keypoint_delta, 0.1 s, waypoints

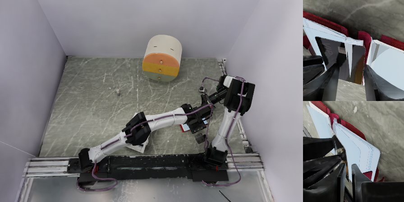R 331 909 466, -75 61 -26, 58 79 19, 11. L 290 914 424, 42 90 15, -84 45 -30, 30. Camera 938, 4 86 51, 100 -4 0

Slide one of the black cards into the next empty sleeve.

R497496499498497498503504501 L503491501498501497506497500
